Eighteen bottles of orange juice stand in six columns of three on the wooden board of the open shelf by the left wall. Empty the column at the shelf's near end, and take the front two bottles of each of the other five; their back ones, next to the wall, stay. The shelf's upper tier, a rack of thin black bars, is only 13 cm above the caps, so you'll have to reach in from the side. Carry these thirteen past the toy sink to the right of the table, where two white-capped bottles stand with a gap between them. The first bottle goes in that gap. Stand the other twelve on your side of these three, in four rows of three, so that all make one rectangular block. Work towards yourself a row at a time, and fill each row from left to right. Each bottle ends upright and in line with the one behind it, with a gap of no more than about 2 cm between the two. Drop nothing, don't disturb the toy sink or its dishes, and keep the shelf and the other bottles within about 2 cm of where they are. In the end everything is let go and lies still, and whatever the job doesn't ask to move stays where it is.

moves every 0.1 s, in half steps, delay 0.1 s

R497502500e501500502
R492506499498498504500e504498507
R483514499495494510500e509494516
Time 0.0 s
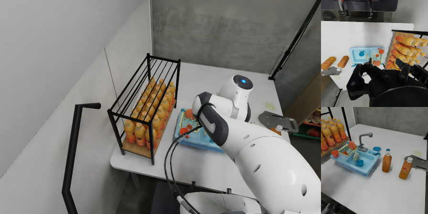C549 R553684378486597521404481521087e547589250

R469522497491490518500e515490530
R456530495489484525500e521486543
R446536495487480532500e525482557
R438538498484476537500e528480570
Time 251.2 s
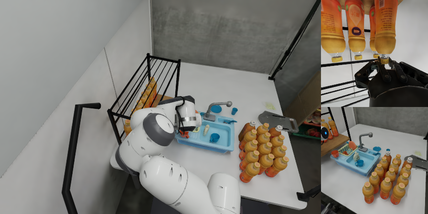C549 R466713396401515499500499400032e487627318

hold
hold
hold
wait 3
R503486500
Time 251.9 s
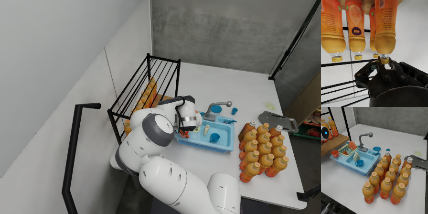C549 R466713396401515499501499400032e487628318

R506470500
R504470499
R502470499
R496470495
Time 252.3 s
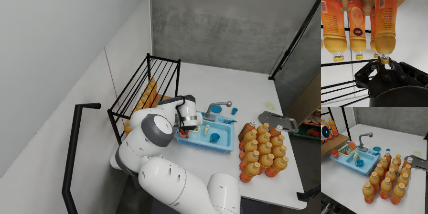C549 R468713397401517499501499400032e487628318

R492470494
R492470494
R492470494
R493470495
R492472496
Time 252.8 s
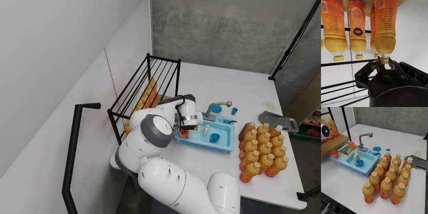C549 R467713396402518498501499400032e487628318

R495476497
R497482497
R500488497
R502494499
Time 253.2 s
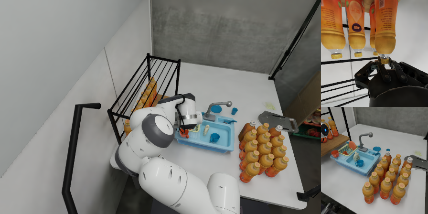C549 R466710396401515498502499400032e487626317

hold
hold
R501504502
R500504503
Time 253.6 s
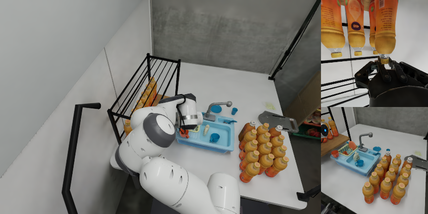C549 R467709396401515499501499400032e488625317

R500504503
R529504497502502499490
R559502492502506499490
R576500488502506499490
R593496487503510500490
R599494484504512502490
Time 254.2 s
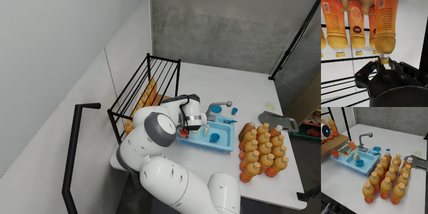C549 R477709394401516503497497400032e490625319

R599494481504514502490
R572496486506510500490
R571496485506512500490e499514511
R574496482506514500490e496518511
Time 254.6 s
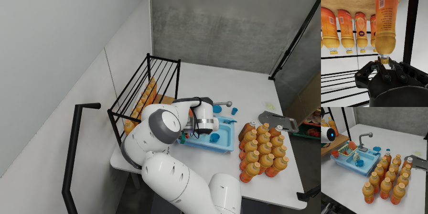C549 R488709392402515509490497401032e492624322

R587498479504516499490
R571502485506514498490
R578504484506516498490
R581502481506516498490
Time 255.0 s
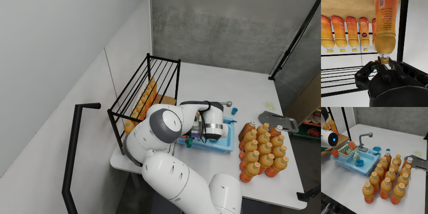C549 R500709389403514519480497402032e493625324

R591502478505518496490e498540528
R574500485505514496490e489544525
R577504482506516495490
R581506481506518495490
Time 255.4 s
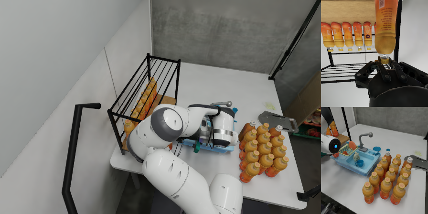C549 R511709386405514528471496404032e495627328

R591506478506522495490
R576502485507516496490e497554534
R580500483507518496490e500560537
R585502480508520494490
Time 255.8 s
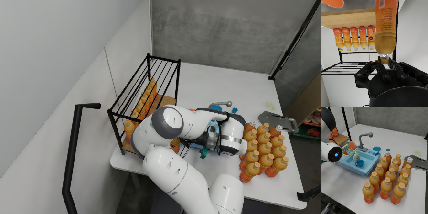C549 R521709382408514537462495408032e497631332

R596506477508524494490
R578504484508518494490
R581500481508520494490e508566540
R585500480508522494490e511572543
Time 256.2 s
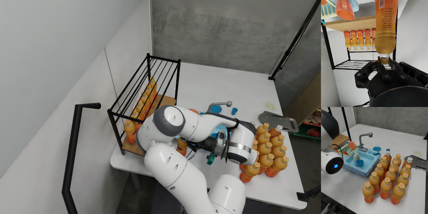C549 R532710378413514547452495413032e499636337

R593502474506526492490
R577504480505520490490
R582502476506520492490e521576543
R587498476508522491490e529580546
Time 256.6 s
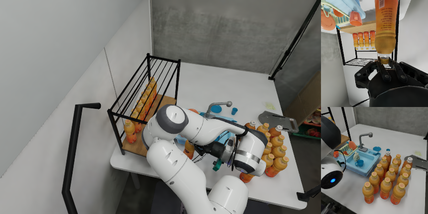C549 R541711375418514556443494418032e503641342

R598498470508526491490
R580502474505520490490
R583504472505522490490
R585502470505522490490e546580542
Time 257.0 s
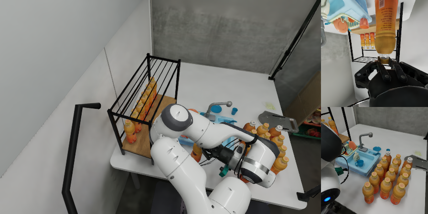C549 R554711370427514567432495427032e510648349

R592502464505526490490e559586545
R574504469504520492490
R577508464502520493490
R581508463502522493490
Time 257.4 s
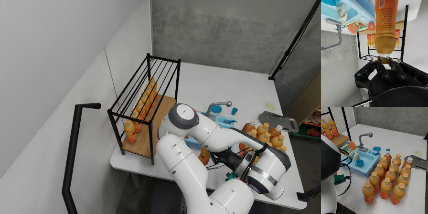C549 R563711366435514575424496435032e517653353

R590508458502524493490
R574506466504520492490
R578506463504520492490
R580508458502522490490
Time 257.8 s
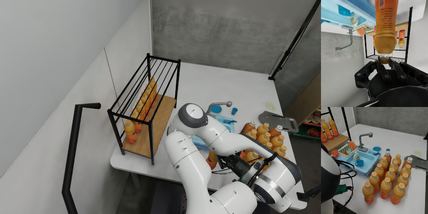C549 R574712361444514582417495445032e528658358

R586508453502524490490
R570508462502518490490
R573506456504520492490
R575508452502520490490
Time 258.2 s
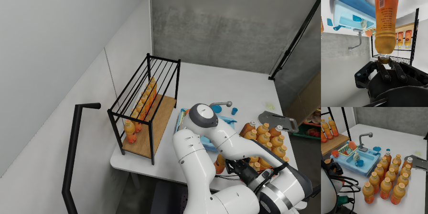C549 R585713354456514589410496457032e540662360

R584508447501524492490
R569508458501518492490
R571508453501518492490
R574508451501516492490
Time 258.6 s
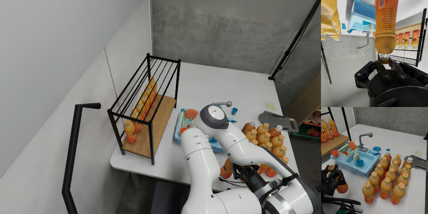C549 R593713348467515593406496467032e551665360

R583508443501518492490
R568508453501514492490
R572510452501514492490
R575512450501512492490
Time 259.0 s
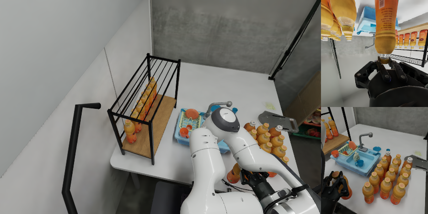C549 R604714341478515596403496478032e564668359

R583514446499514493490
R566512457499510493490
R572514458500508494490
R577516458500504494490
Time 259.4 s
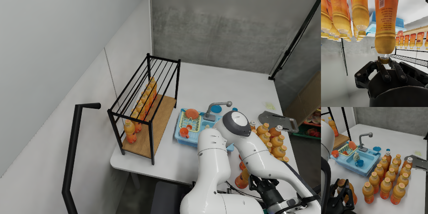C549 R613715336485515598401497485032e573669356

R587520458499504496490
R570518465e568522469
R577522467e568518466
R583528472
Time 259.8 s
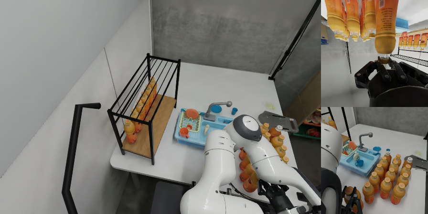C549 R624717331488513598401499488032e584671352

R593536474
R576530478
R578536489497496500490
R582542501497494500490
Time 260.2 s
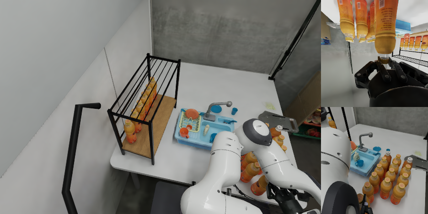C549 R633719328487514598401500487032e591671348

R579544507497494500490
R573550527498492501490e529494481
R566554544498492501490e520488486
R556548547500494503490
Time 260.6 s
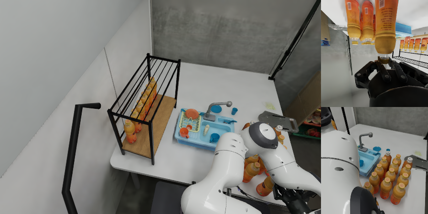C549 R642726331482516597402500482032e594671346

R543544558501496502490
R535540557501498502490
R528538552501500502490
R522536547
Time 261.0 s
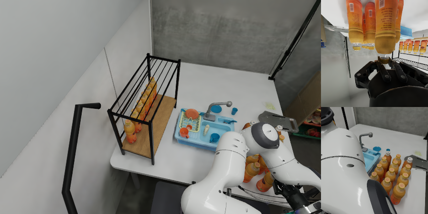C549 R646732339478515596402500478032e594669346

R515534540500500503490
R513532531
R511530525
R511528519e500494500
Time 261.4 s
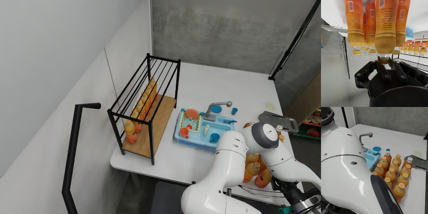C549 R647736344476515596403500476032e594669346

R510526515e502494499
R509524514
R508524509
R508526506
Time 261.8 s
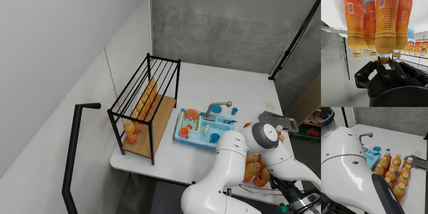C549 R647738346476515596403499476032e594669346

R508522504
R508518501
R510514499
R510514499
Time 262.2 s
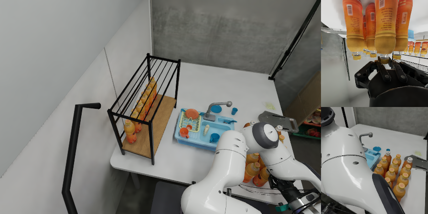C549 R647740347476515596403499476032e594669346

R509510498
R506510498
R506510498
R504510499
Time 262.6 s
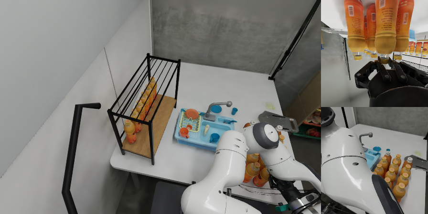C549 R648740347478514596403499478032e594669346

R502510499
R502510499
R502510499
R502510499
R502510499497498497519
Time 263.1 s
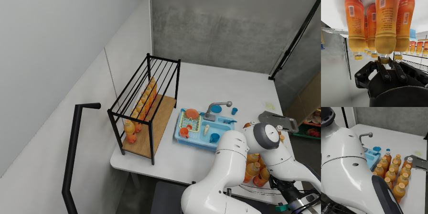C549 R648740347478514597402499478032e594669346

R499510498497498497519
R499510498499498498519
R496506498499498498513
R493502498500498500505
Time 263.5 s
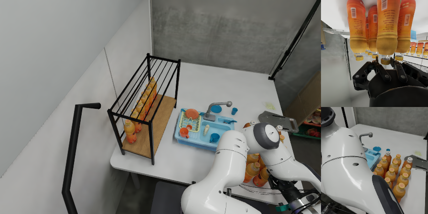C549 R649741347479515597402499479051e594669346

R492500496
R493500495
R493500495
R493500495
R492500496
R493498498
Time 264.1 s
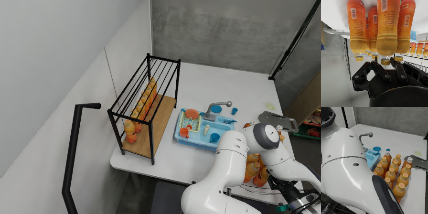C549 R649741347479515596402499479051e594669346

R493496498
R489470499504494502500
R486446499504492502500
R472412510508488504500
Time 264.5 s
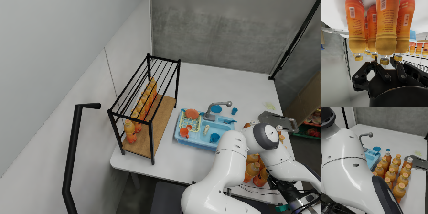C549 R648739347477513596403499477051e594669346

R461388525511484504500
R447374542515480506500
R436368557518478506500
R428368563519476510500
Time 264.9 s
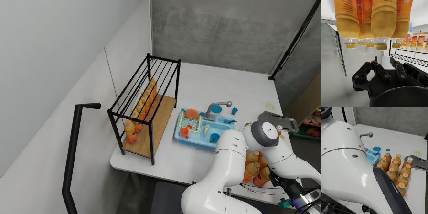C549 R640721351465503593406500465051e591664348

R425370563520476512500
R421372561522476513500
R418372558521476516500
R413374552521474519500e441438521
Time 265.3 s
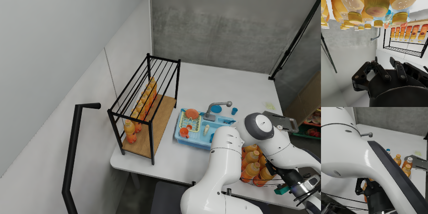C549 R630705359453491588412501453051e585658351

R409376551521472519500e439438518
R434410537513480515500
R463444524505490512500
R483468511499496508500
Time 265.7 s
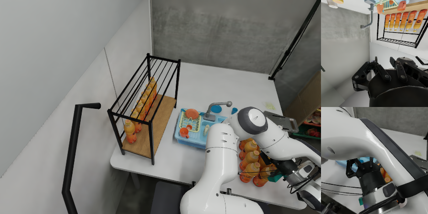C549 R619693364443480580418502443051e579653353

R495478504498500507500
R498480501498500507500
R500482503498500507500
R498482504
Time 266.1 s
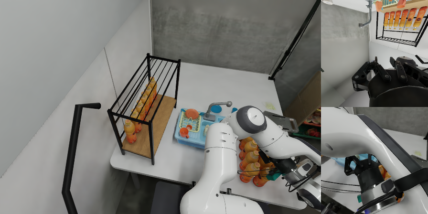C549 R619691364444479580418500442051e578652353

R500486506
R498492504
R498500504
R498506504
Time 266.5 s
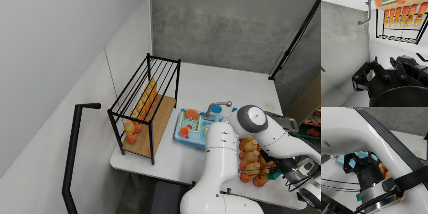C549 R619689364444478580418499442051e578650353

R498508504
R498508504
R500508503
R501508502
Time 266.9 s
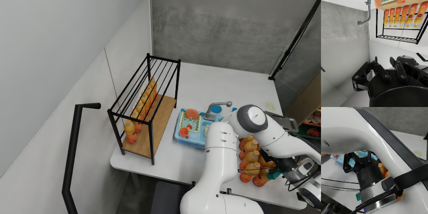C549 R619689365444478580418499442051e578650353

R503506500
R502504499
R495504507e494500502
R478510529499494498500e475494508
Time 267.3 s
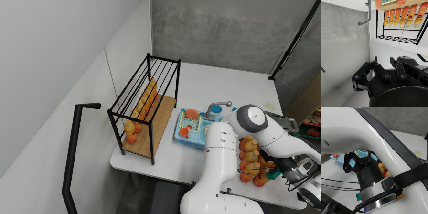C549 R619690365444479580418499443051e576650354

R449516564499488496500e448484515
R411524602498480494500e413472521
R369528637499472493500e379458521
R328530659499466493500e351446516
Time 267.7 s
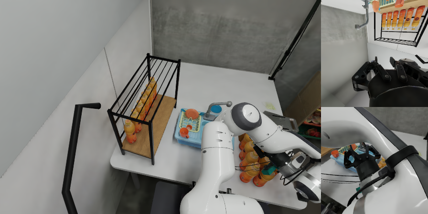C549 R609694376437483576424498436051e566647356

R289532665501462492500e331436501
R252530659501460492500e320430485
R321516607503474495500e374446481
R302514591502474496500e375442467
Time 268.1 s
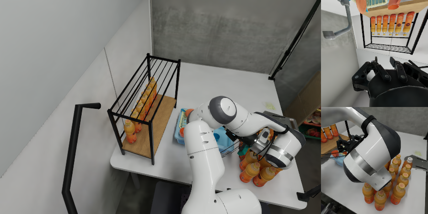C549 R574701400420489558441500419051e542640356

R281516575502474496500e376440453
R233520566500468494500e364432432
R293510544502478496500e397446443
R272510525502474496500e397446430
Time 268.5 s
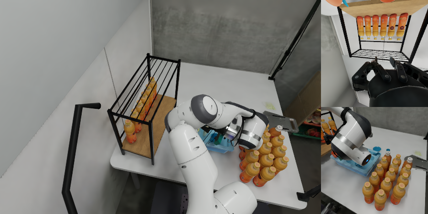C549 R538705410410493543457500410051e522633349

R270510503500474497500e406446423
R254512485499472496500e411444413
R253510468499472496500e416446406
R279506456499476496500e429452410
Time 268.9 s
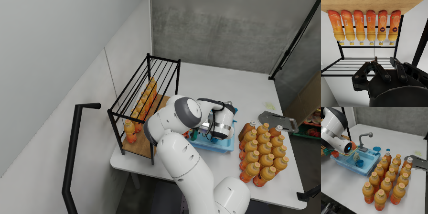C549 R495709407403498523477500403051e505626335

R332502456500482497500e451460426
R399498470500492500500e476472453
R458494491e496482480
R497492505503506503500
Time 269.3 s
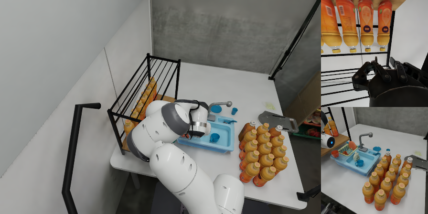C549 R476710400401501514486499401051e498622327

R513492512503508503500
R513492512503508503500
R512492514504506505500
R510492515504506505500
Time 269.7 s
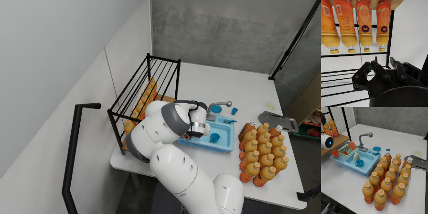C549 R477709401401500516484499401051e498621326

R508494512503504503500
R504496507
hold
hold
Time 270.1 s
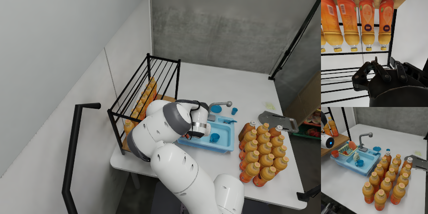C549 R478709402402499518482499402051e498621326

hold
hold
hold
hold
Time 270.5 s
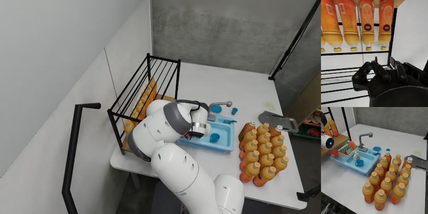C549 R478709402402499518482499402051e498621326

hold
R472508500
R442516499503498500500
R416524497
R403524493502496499500
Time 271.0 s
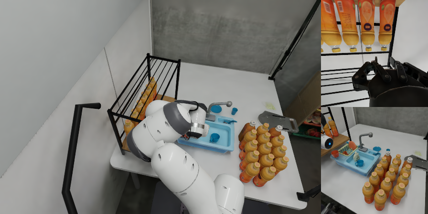C549 R472710402402497518482500402051e497621325

R400522493500494497500e456516464
R411518494500496497500e458516465
R423516499
R438518500496498495500
